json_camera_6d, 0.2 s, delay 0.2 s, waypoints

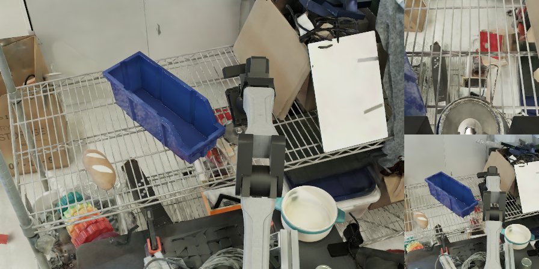R 106 -23 1439, -20 14 97, 95 -20 23, 28. Camera 1116, 0 -67 -74
{"arm": {"position": [0.106, -0.023, 1.439], "rotation": [-0.226, -0.969, 0.096, 0.952, -0.199, 0.231], "gripper": 0.028}}

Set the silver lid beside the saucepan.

{"arm": {"position": [0.104, -0.015, 1.451], "rotation": [-0.211, -0.972, 0.104, 0.960, -0.186, 0.211], "gripper": 0.028}}
